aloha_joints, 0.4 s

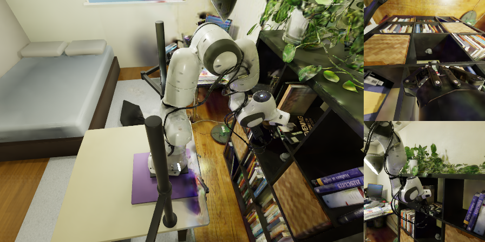R joints 7 9 -4 -151 -2 192 5, 550 33 395, 51 4 -86, -1 100 4, 20. Camera -35 -528 1156, 8 69 -72, 99 -12 0
[0.120, 0.154, -0.068, -2.640, -0.027, 3.355, 0.079, 0.23]

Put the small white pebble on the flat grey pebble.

[0.125, 0.062, -0.043, -2.534, -0.043, 3.240, 0.046, 0.00]
